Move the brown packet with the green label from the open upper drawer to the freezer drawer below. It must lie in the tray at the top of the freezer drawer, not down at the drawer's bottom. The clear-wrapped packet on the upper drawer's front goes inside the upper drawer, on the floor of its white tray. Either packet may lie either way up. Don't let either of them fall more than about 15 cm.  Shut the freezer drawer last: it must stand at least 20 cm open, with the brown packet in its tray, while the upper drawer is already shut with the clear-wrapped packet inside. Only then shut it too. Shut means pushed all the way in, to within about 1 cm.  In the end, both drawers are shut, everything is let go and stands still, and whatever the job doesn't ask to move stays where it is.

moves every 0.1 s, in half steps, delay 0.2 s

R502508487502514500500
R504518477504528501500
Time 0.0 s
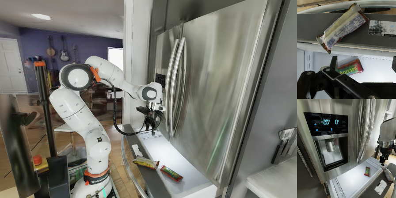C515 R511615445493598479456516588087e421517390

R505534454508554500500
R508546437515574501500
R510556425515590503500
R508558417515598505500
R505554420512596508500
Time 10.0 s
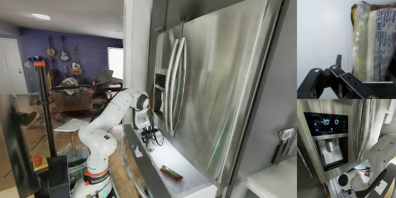C515 R522696528531593482405530490074e479555454

R499496496
R499496496
R499496496
R499496496
R499496496
R499496496
R499496496
R499496496
R499496496
R499496496
R499498496
R497498496
R497500496
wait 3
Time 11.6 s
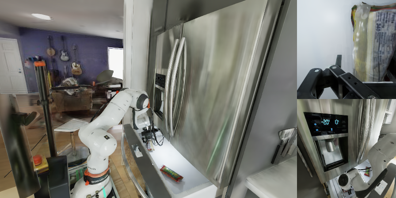C515 R522695527531593482405530490074e479554454

hold
R497474507
R493446514
R483408520
R469380520498502500500
R446362505494506501500
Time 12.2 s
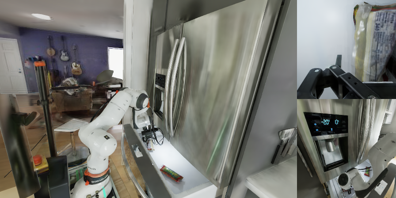C515 R523690529533593483406532491074e477551453

R428356488492508500500
R411346475490510500500
R402340468489512498500
R391334462489512496500
R384334458489514496500
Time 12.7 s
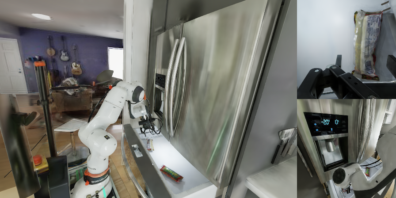C515 R511661530535591478406535495074e466537444

R363372443487512496500
R344412433485510499500
R332482421482504500492
R326532414480500502492
R330562413478498504489
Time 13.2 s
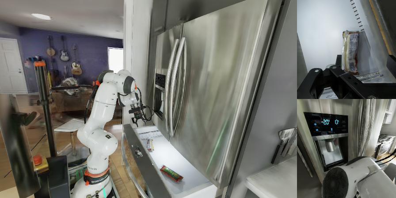C515 R486641520538587469408538495069e453527436

R336572414479498506495
R343568419479498506491
R344562423479498506495
R343560429479496506492
R342562431479496508500
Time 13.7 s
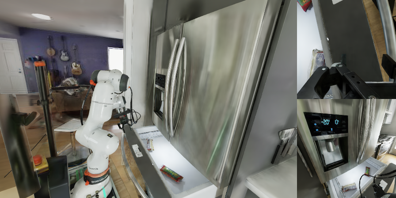C515 R457653504539583459408537487057e446526436

R373586447483496509495
R407610461487498509500
R452630483494500509500
R484646503498500511500
R501636516502500510500
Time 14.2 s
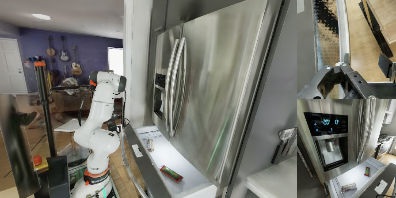C515 R439668494539580455408534480051e444530443

R506620519502500510500
R498580519502500508500
R490546522
R485522525
R485512527
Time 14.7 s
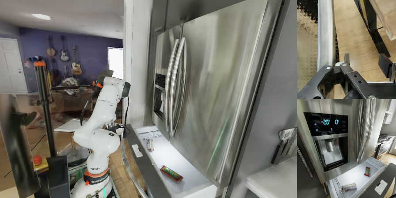C515 R442684492537581455407530479051e448537451

R485510527
R487510525
R488512521
R490512512
R495510505
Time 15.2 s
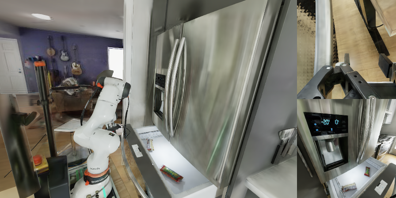C515 R440685495536582456407530480051e448538453

R498506502
hold
hold
R502496500
R504496497
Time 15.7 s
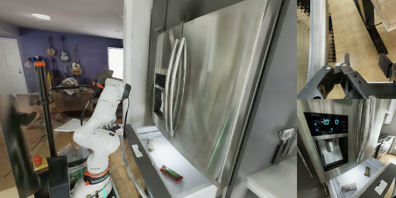C515 R440686496536582456407529480051e448539454

R504496497
R504496497
R504496497
R504496497
R504496497
R504496497
R504496497
R504496497
R504496497
R502496498
R502496498
R501496496
R501498496
R501498496
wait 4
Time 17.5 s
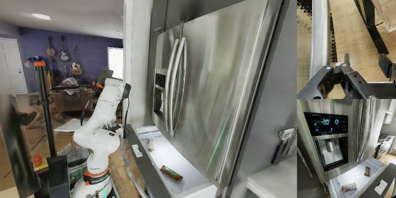C515 R440686496536582456407530480051e448539454

hold
R507502505
R514502507
R522502510
R527502513
R530500517
R534502518
R540504519
R542506518
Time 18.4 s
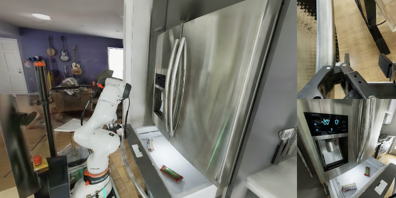C515 R443685496536582456407531481051e449538453

R547508521500496500500
R556508526
R580508535501496496500
R602508543503496493500
R634508557506496491500
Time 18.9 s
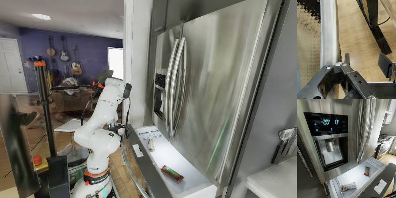C515 R446685497536582456407531481051e450538453

R660508568508496488500
R680508575509494486500
R691508579509494484500
R693508580509494482500
R691508579509494482500
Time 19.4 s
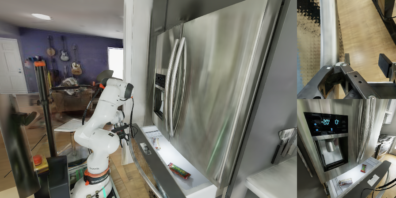C515 R469685507543582463410539482051e454540453

R688508577509494482500
R684506576509494484500
R684506574509494484500
R684506574509494484500
R670506566507494484500
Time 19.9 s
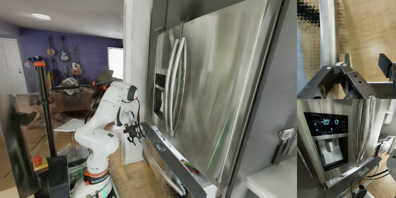C515 R497685519551581470414548483051e461544456

R657506561505494485500
R630506552502496487500
R609504546500496492500
R592504541501496494500
R583504539499496494500
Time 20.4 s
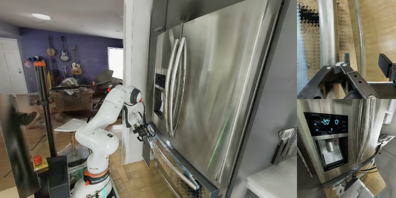C515 R515685526556579474417553484051e465549458

R576504534499496496500
R572504533
R569504531
R565504530
R556504528
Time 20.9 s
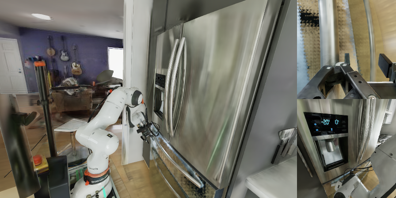C515 R523685529556579474417553484051e468552459

R554502526
R552500524
R552498524
R552498524
R552498524
R552498524
R552498524
R501506504
R450514485500500500500
R436538474500500498500
R426562466
